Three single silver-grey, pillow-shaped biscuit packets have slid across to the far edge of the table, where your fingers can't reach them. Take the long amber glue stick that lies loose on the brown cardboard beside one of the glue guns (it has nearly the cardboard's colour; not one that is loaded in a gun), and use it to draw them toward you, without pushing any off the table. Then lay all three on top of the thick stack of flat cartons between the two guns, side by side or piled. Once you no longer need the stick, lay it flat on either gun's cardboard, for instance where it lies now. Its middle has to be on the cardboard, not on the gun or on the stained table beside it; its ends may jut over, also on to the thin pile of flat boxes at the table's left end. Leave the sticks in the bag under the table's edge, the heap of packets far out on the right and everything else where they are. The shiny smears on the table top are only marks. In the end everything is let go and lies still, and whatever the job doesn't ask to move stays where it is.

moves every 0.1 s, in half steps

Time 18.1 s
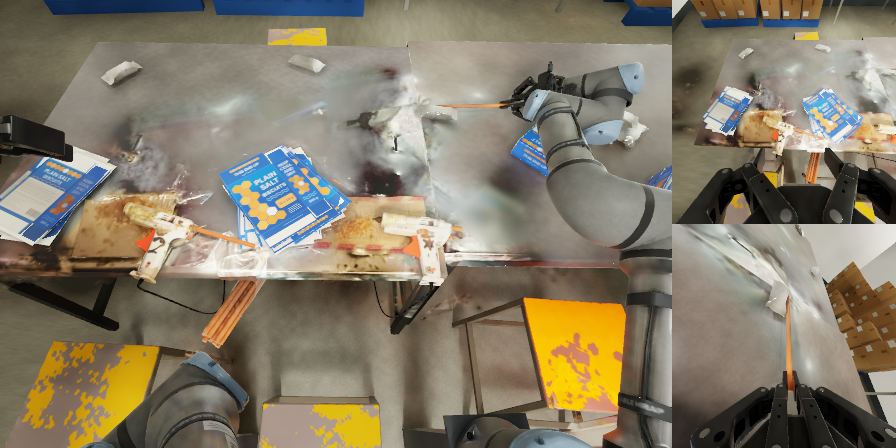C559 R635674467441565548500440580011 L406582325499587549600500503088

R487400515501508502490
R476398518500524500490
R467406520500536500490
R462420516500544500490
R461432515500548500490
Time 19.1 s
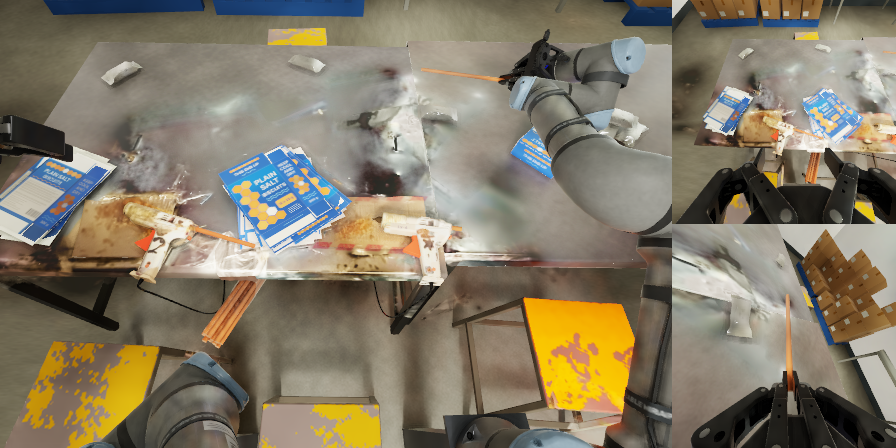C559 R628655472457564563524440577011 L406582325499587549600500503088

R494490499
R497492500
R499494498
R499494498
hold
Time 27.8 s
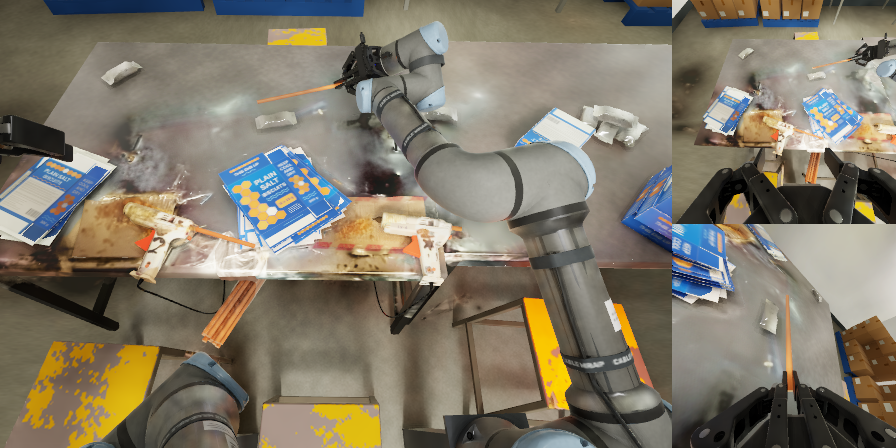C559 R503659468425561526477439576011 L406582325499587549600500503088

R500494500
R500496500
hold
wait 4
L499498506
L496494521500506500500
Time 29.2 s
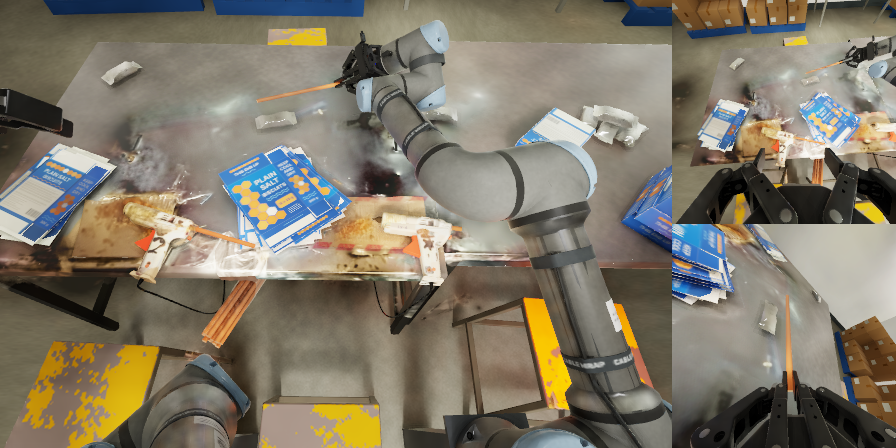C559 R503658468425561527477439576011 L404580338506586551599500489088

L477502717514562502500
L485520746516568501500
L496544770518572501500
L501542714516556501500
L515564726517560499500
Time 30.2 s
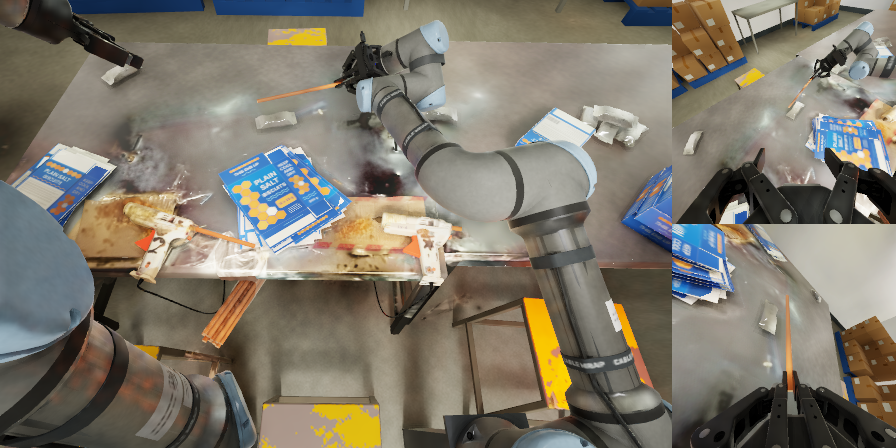C559 R503659468425561527477439576011 L406596404538577551574508433087

L579642691519552498500
L599668694522556499500
L584638652519544498500
L602664656520548497500
L619680648522550496500
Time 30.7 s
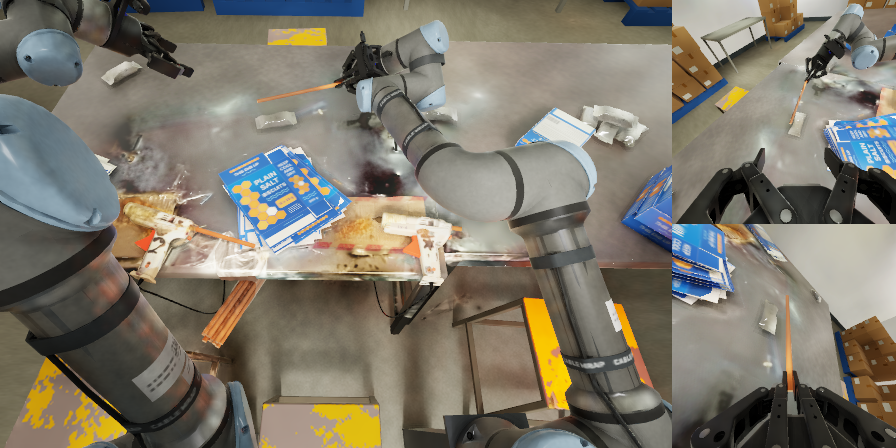C559 R503659468425561527477439576011 L419618431551572547554515417087

L598646614518538497500
L610664610518540497500
L616670598518540497500
L622676590518540497500
L620670577518538497500
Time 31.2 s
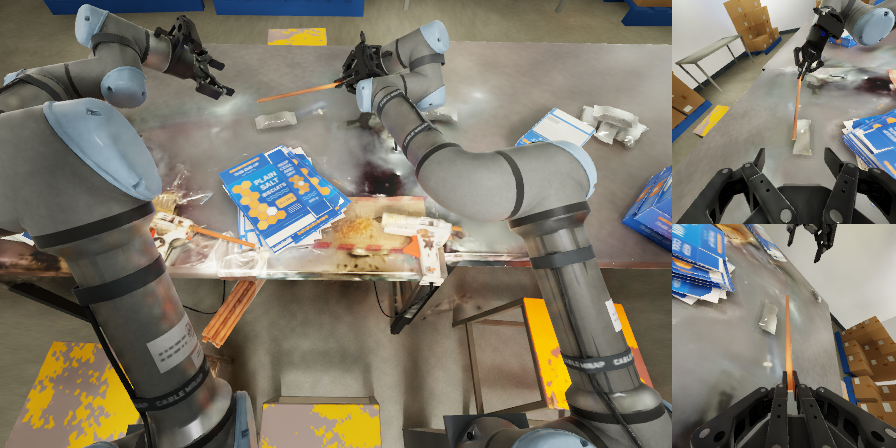C559 R503659468425561527477439576011 L436643448562567541536522409087

L605648561515532496500
L580612542512524496500
L554574527508516497500
L532544516504508499500
L518524507
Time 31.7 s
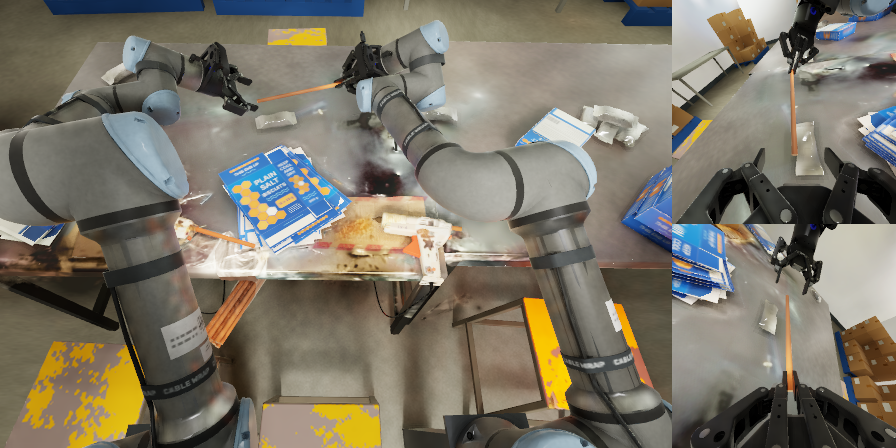C559 R503659468425561527477439576011 L446659454568564537526527407087

L510512503
L506506501
L503504500
L503504500
hold
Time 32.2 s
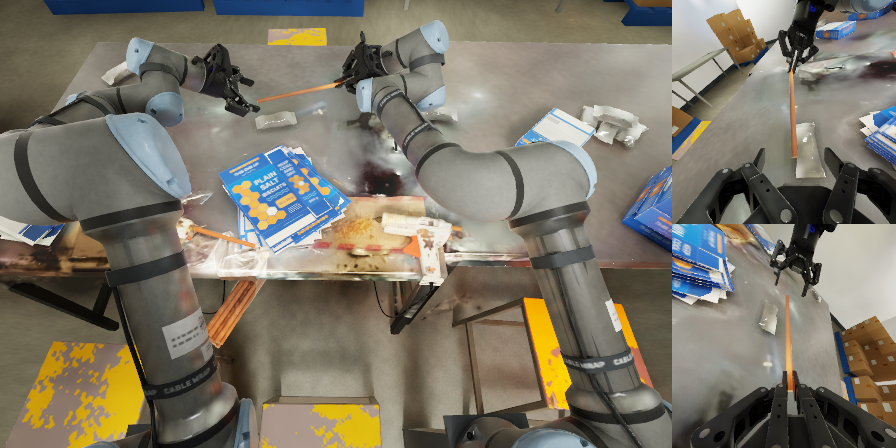C559 R503659468425561527477439576011 L448660454568564537525527407087

hold
hold
hold
hold
L505506504502500499460
L512512506502502499460
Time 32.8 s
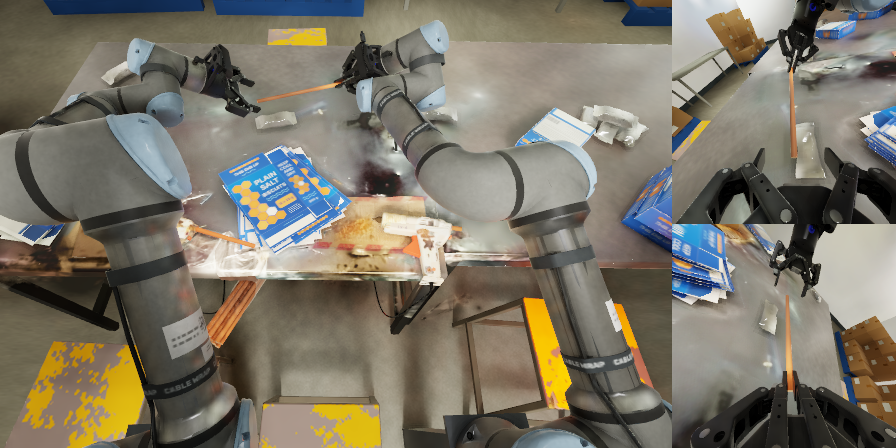C559 R503659468425561527477439576011 L448660454568564537525527407087

L516518508502502499460
L522520509
L519516508500500500460
L516514508500500500466
L512510506500500500460
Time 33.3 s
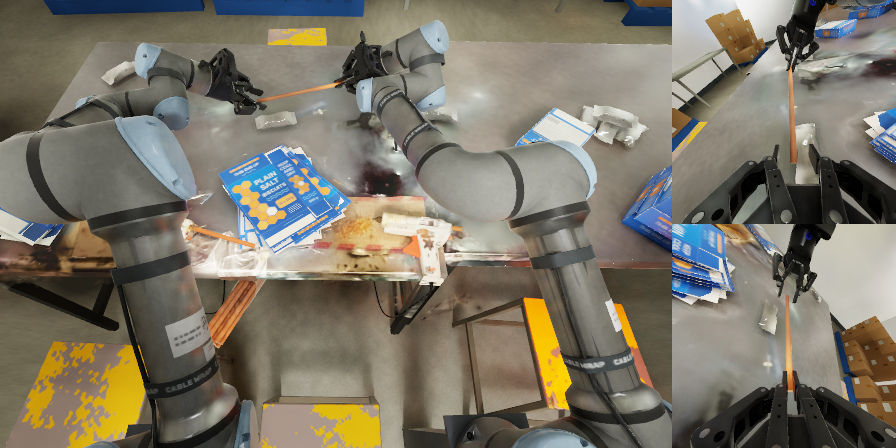C559 R503659468425561527477439576011 L451663455568563537525527407041

L508508504500500500460
L505504504500500500466
L502502503500500500476
L501500502500500500488
L501500502500500500488
L500500500500500500488
hold
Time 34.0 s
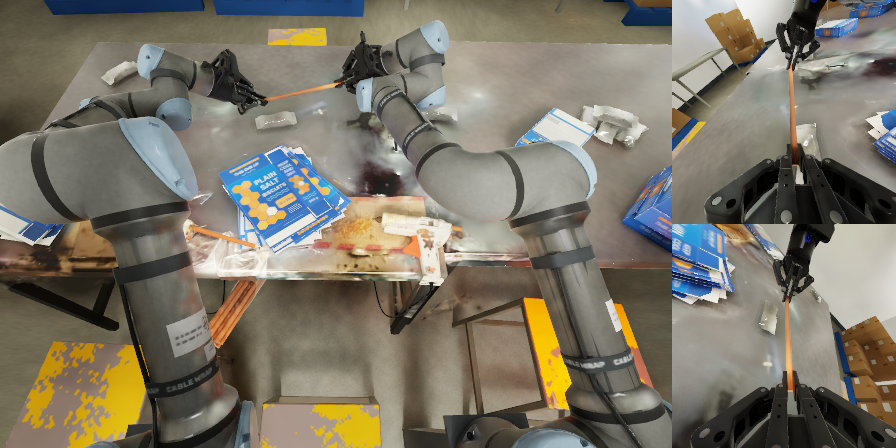C559 R504659468425561527477439576011 L451664456568563537525527407012

R500498500500500500516
R500498500500500500516
R500496500500500500535
R500494500500500500535
R503484498500500500540
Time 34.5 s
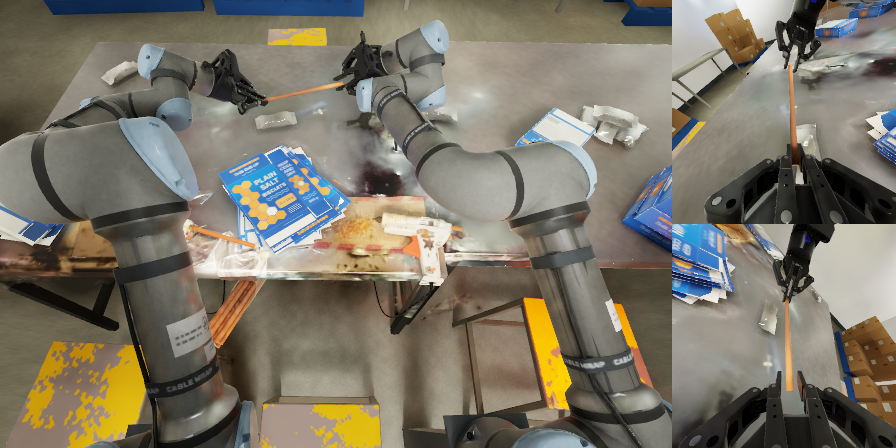C559 R504659468425561527477439576032 L451664456568563537525527407012

R509472495500500500540
R512468493500500500540
R514464489500500500540
R515462483500500500537
R515462481500500500526
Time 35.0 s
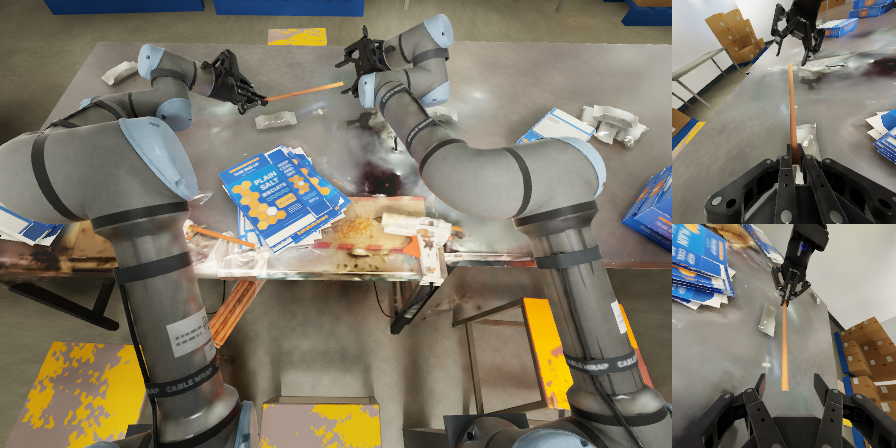C559 R505654467425561526477439576078 L451664456568563537525527407012

R515462476500500500515
R513464477500500500505
R511472481
R509474483 L500496500
R508476484 L497494500
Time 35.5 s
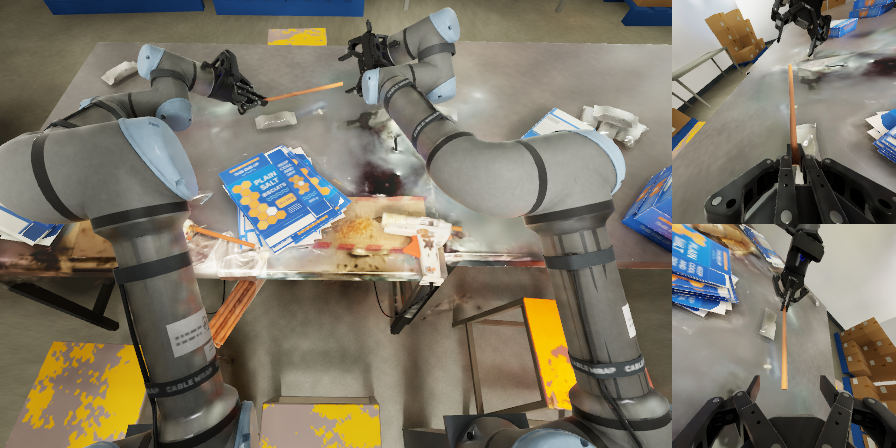C559 R506650464425561526477439576088 L451664456568563537525527407012

R508476484 L497492500
R508476484 L497490500
R508478484 L497490500
R507480487 L497490500
R507482487 L497490500
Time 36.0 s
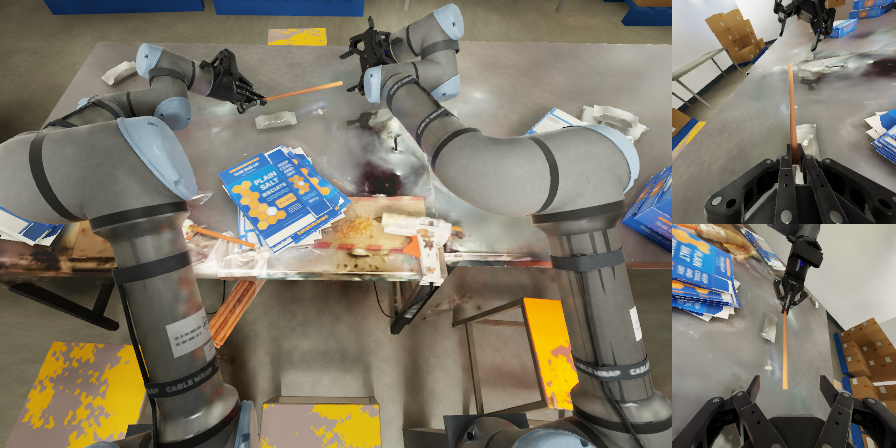C559 R507647462425561526477439576088 L451664456568563537525527407012

R506484488 L497490500
R507484490 L497490500
R505486491 L497492500
R505488494 L497494500
R507482487 L492484499
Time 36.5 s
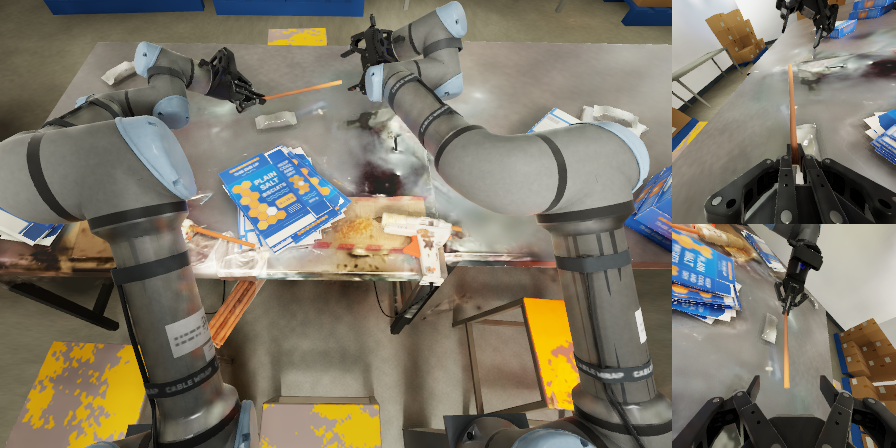C559 R508644460425561526477439576088 L450663455568563537525527407012

R508474481 L485472497
R508476481 L485474497
R506480485 L489478499
R504488492 L493486500
R504492495 L497492500
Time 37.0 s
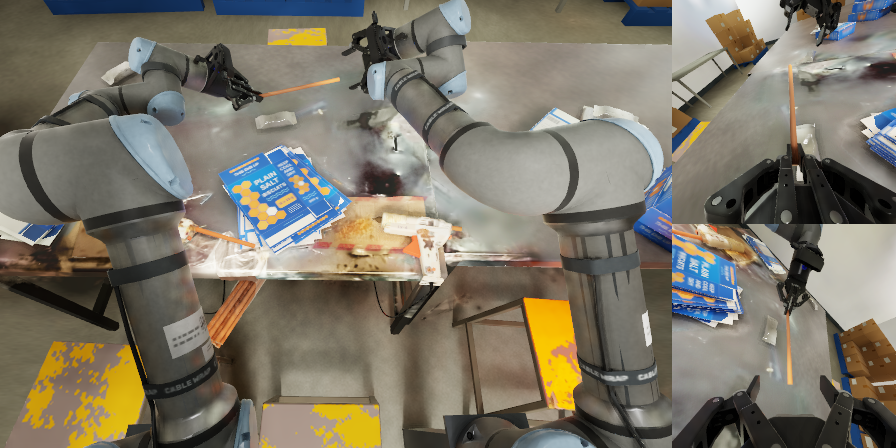C559 R508642458425561526477439576088 L449660455568563536525527407012

R503496498 L498494501
L498496501
hold
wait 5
L489504506500498503490
L450514523498488507490
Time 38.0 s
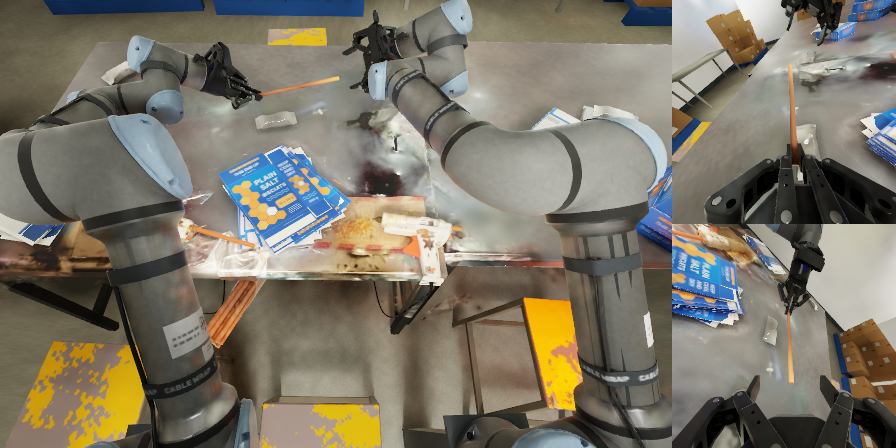C559 R509641457425561526477439576088 L448659455568563537525527407012

L391526548494474515490
L319542576491454525490
L242554597489434531490
L280546581491444527490
L225544588493428530490
